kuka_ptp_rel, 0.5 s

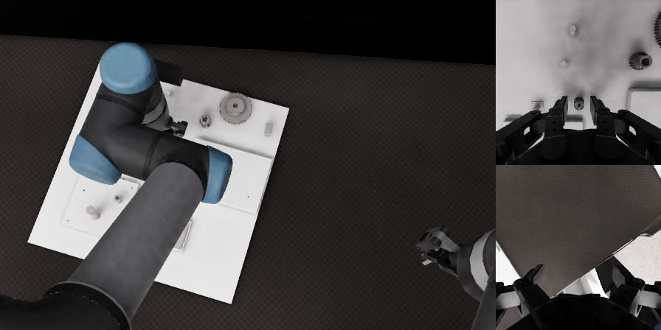R joints -203 -116 116 -89 -91 17, 328 -247 310, -1 -1 -100, -64 -77 1, 85. L joints -197 -61 104 -133 -90 -3, 611 203 33, 1 0 -100, -24 -97 0, 30. Camera 239 20 1111, 28 1 -96, 4 -100 0

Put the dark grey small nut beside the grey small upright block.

L: PTP_REL {A1 -0.01, A2 -0.06, A3 0.02, A4 0.03, A5 0.00, A6 -0.01}
L: GRIP(30.0)
